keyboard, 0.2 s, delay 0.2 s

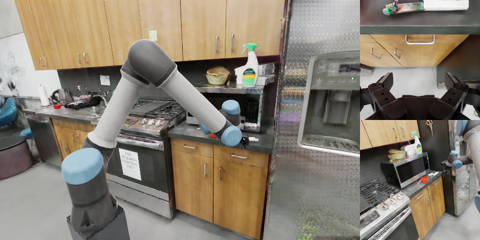R 278 447 871, 22 88 41, 88 0 -47, 85. Camera 483, -2 31 95, 100 6 0

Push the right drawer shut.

esc
